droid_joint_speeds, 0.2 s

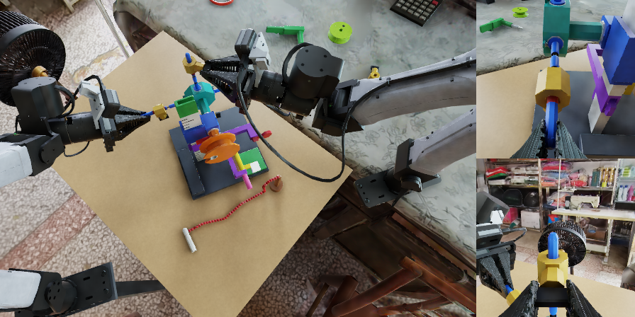R joints 54 84 39 49 1 0, 267 -36 268, 60 80 6, 80 -60 0, 21. L joints -24 92 46 10 57 31, 284 118 154, 5 -95 -32, -100 -6 2, 7. Camera -83 15 709, 36 -10 -93, -32 -95 -2

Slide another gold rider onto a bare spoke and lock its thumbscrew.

[0.00, -0.01, 0.01, -0.04, 0.00, -0.01, 0.91, 0.00, 0.00, 0.00, 0.00, 0.00, 0.00, 0.95]
